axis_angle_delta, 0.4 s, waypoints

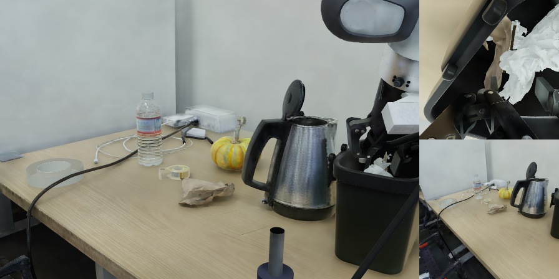R 581 -363 140, 27 26 -93, -70 72 0, 48. Camera -87 -608 384, 70 65 -29, 68 -73 0

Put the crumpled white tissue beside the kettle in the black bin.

position: -0.3 0.5 6.9; rotation: 0.00 0.24 -0.97 2.5; gripper: 4.8
